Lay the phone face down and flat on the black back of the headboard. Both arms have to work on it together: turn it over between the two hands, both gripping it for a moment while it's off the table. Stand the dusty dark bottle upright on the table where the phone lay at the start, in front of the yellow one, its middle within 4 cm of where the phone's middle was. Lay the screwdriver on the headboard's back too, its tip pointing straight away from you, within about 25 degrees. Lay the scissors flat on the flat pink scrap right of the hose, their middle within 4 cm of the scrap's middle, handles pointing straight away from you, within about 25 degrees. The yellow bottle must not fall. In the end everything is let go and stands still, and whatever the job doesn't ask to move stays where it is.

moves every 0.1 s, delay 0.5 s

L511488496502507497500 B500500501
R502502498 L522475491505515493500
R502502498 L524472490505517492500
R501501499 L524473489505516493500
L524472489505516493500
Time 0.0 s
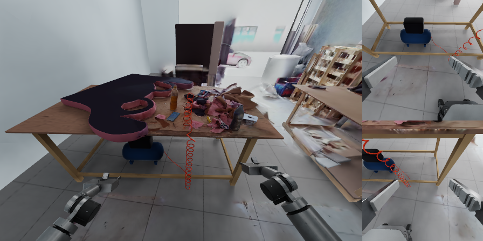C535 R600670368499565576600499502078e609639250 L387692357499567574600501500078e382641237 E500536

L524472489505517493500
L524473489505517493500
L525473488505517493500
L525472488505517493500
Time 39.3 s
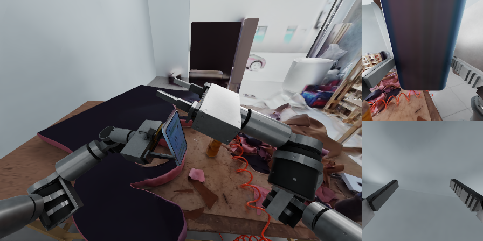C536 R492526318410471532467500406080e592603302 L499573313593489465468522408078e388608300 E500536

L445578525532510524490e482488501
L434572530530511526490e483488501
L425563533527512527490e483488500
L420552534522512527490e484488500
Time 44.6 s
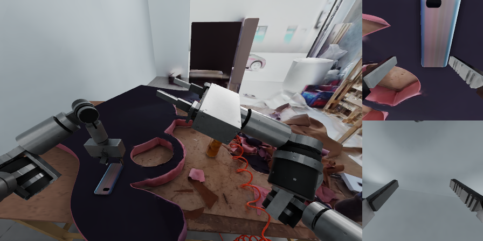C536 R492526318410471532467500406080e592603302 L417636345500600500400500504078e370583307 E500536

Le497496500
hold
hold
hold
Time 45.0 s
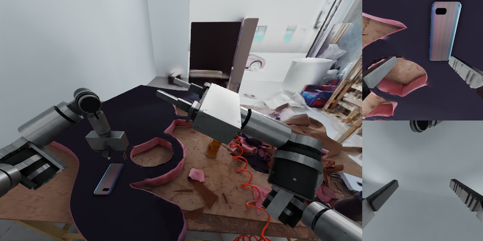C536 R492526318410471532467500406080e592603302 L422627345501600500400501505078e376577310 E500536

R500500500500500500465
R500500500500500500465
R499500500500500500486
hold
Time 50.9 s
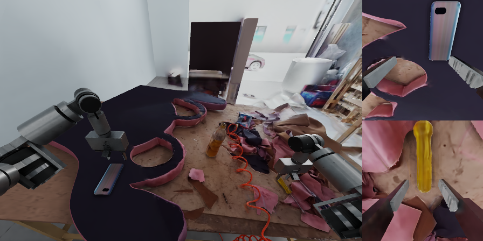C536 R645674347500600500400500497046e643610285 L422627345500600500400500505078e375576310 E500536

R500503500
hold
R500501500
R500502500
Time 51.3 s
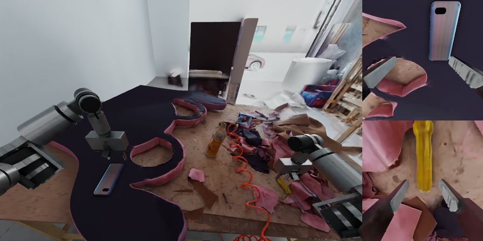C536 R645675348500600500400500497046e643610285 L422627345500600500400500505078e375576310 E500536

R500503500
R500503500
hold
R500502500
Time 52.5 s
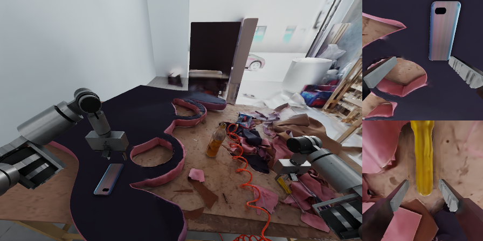C536 R645677348500600500400500498046e642611285 L422627345500600500400500505078e375576310 E500536

hold
hold
hold
hold
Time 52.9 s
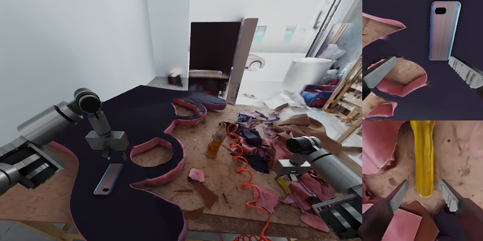C536 R645678348500600500400500498046e642611284 L422627345500600500400500505078e375576310 E500536

hold
R500500500500501499460
R500500500500501499460
R500500500500500500476
R500500500500500500476
R500500500500500500476
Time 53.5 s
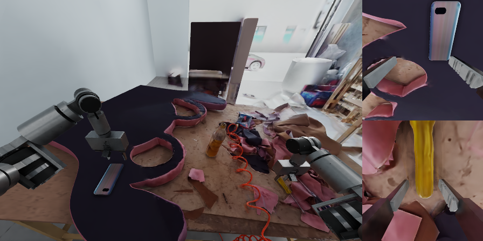C536 R645678348500600500400500498046e642611284 L422627345500600500400500505078e375576310 E500536

R496477500502499501490
R493454500504497502490
R488450498507494505490
R481451498510491507490
R480451497511490508490
R479451497511490508490
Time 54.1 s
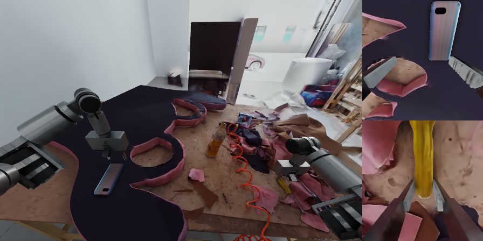C536 R644677348500600501400500497025e642611284 L422627345500600500400500505078e375576310 E500536

R480452498511490507490
R479451498511490507490e519485494
R488472498506495505490e516487494
R499494499
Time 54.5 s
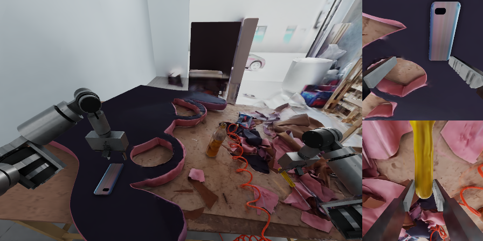C536 R637655347491599512401493486025e647609282 L422627345500600500400500505078e375576310 E500536

hold
hold
hold
R492500505502498500490e497501502
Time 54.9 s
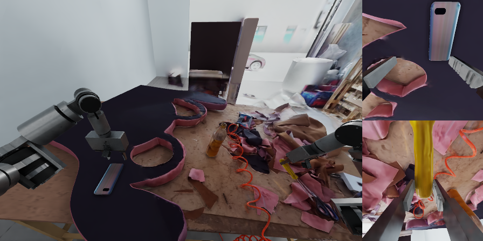C536 R629636346478594525405485471025e653606279 L422627345500600500400500505078e375576310 E500536

R468501517506494502490e488505509
R437500530510489504490e476510516
R407495538515484506490e464512522
R380486537520480510490e454515523
R360473526522477513490e447515522
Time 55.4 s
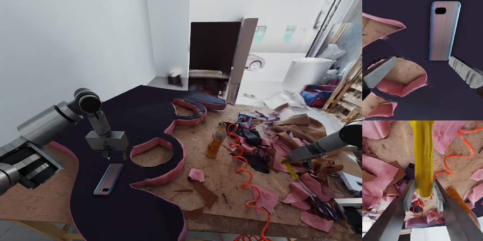C536 R629635347477594526406485470025e653606280 L422627345500600500400500505078e375576310 E500536

R348459509523476516490e441512520
R345445489524475519490e438510515
R352435470523476520490e439506510
R373431456520478520490e444503506
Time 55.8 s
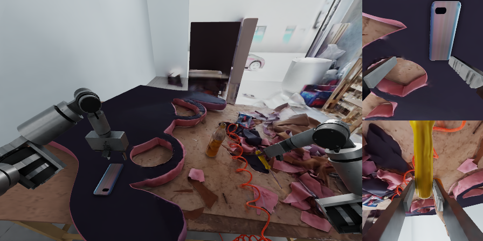C536 R596633360463585537415485450025e641610286 L422627345500600500400500505078e375576310 E500536

R400434450517481518490e452501501
R430446455512487515490e464500499
R461468471507492509490e480500498
R486489489503497503490e492500499
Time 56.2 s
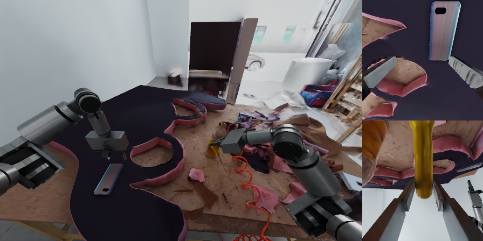C536 R531613360430556543442490419025e616615293 L422627345500600500400500505078e375576310 E500536

R498498498
hold
hold
hold
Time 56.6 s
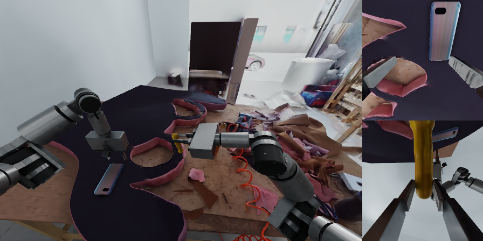C536 R493588340410528532466499406025e598615294 L422627345500600500400500505078e375576310 E500536

L503501498499500499500e500501500
L513505493498500495500e499505499
L526510487496500490500e498511497
L537513480493500485500e498516496
L547513473490499480500e497521494
L555509467487497477500e497524493
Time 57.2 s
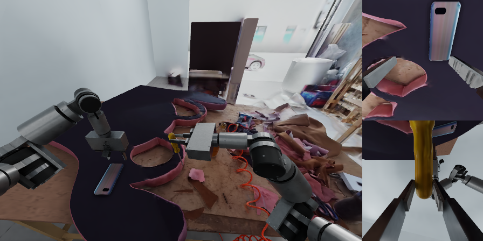C536 R491586339409526532467500406025e596615294 L422627345501600500400501505078e375577310 E500536

L560501462484494475500e498526491
L563491460481492473500e497529489
L562480462478490471500e497531486
L557470466475487471500e496532484
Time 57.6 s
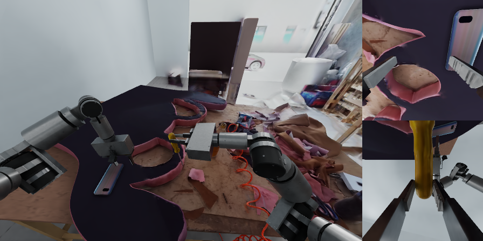C536 R491586339409526532467500406025e596615294 L436631338519598492402519503078e375582309 E500536

L551462474471484472500e496532482
L542456486468483474500e496530480
L531454497467483476500e497529479
L521457509466482478500e496528477
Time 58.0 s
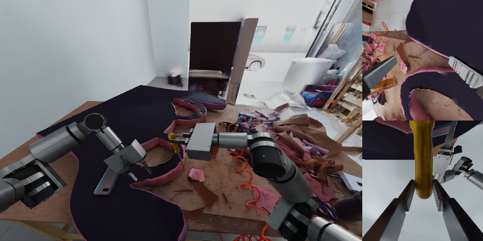C536 R491586339409526532467500406025e596615294 L463629322557578473418555484078e373593304 E500536

L512464520465482481500e496525477
L504473527465483483500e496523477
L498483530467484486500e496520478
L495492532469486489500e497517480
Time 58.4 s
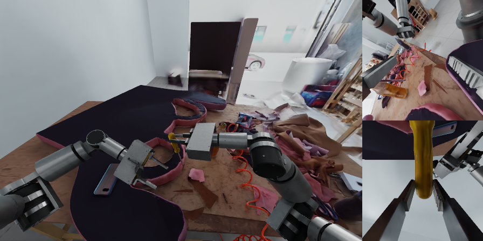C536 R491586339409526532467500406025e596615294 L483612314589532467455565439078e372607297 E500536

L493500529473489491500e499514483
L492504523479492493500e498510486
L494505517484494495500e498507490
L496503510491496497500e499504494
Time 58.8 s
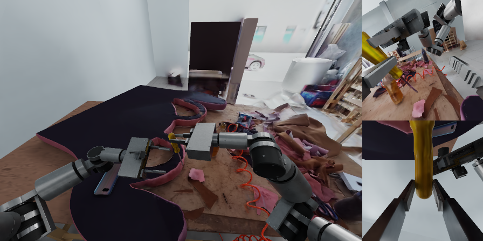C536 R491586339409526532467500406025e596615294 L488597323599491488491532405078e371617287 E500536

L498501504497498499500e500502497
L500501501
hold
hold
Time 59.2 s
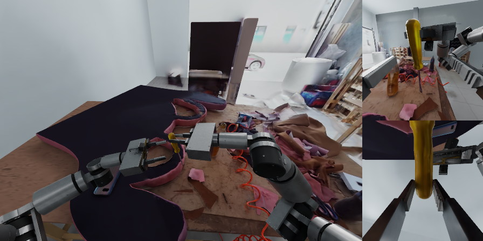C536 R491586339409526532467500406025e596615294 L485597335597477509508495400078e370623280 E500536

hold
L513498502501500500500e511501505
L538493505503500501500e534504513
L542490504503501501500e539503514
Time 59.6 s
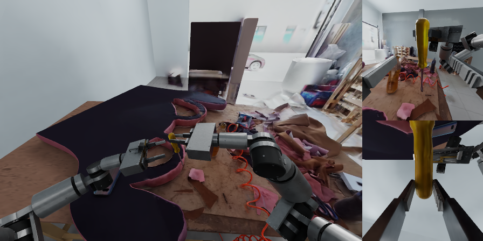C536 R491586339409526532467500406025e596615294 L484597336596476513510489401078e371624279 E500536

L520493501e519501507
L504498500
hold
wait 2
L500500500500500500460
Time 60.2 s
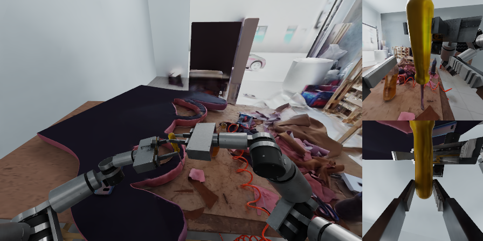C536 R491586339409526532467500406025e596615294 L497595337597477511510492401078e380625283 E500536

L500500500500500500460
L500500500501500500460
L500500500500500500460
L500500500500499500476
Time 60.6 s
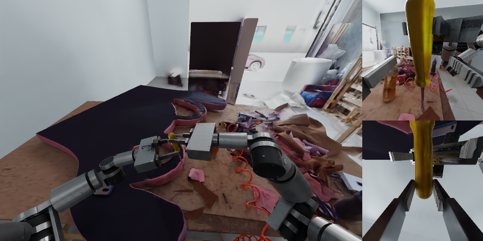C536 R491586339409526532467500406025e596615294 L497595338597477511510492401078e381625283 E500536

L500500500500500499476
L500500500500500500476
hold
hold
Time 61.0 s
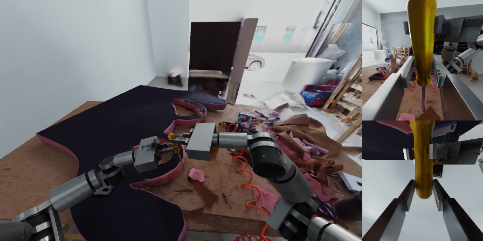C536 R491586339409526532467500406025e596615294 L497595338597477512510492401024e381625283 E500536

hold
hold
hold
R500500500500500500540
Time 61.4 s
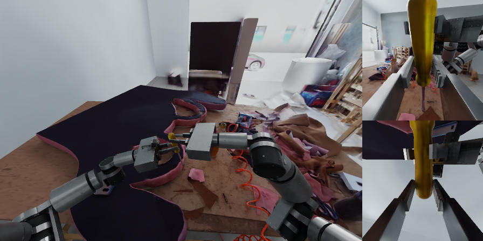C536 R491586339409525532467500406025e596615294 L497595338597477512510492401024e381625283 E500536

R500500500500500500540
R500500500500500500528
hold
hold
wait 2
